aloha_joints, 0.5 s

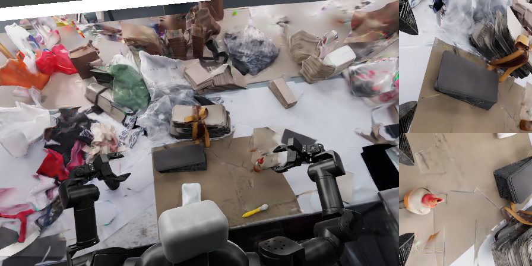R joints -32 -61 29 -67 -17 4 77, 482 -422 153, 21 59 -78, 94 -35 0, 92. L joints -4 30 19 -106 -17 23 -87, 465 327 194, 42 -61 -67, -89 -44 -15, 92. Camera 57 -19 1247, 48 -2 -88, -4 -100 0
[-0.076, 0.528, 0.334, -1.845, -0.292, 0.406, -1.523, 1.00, -0.567, -1.073, 0.505, -1.161, -0.302, 0.069, 1.340, 1.00]

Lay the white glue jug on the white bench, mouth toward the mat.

[-0.076, 0.528, 0.334, -1.845, -0.292, 0.406, -1.523, 1.00, -0.446, -1.130, 0.447, -1.161, -0.352, 0.054, 1.281, 1.00]
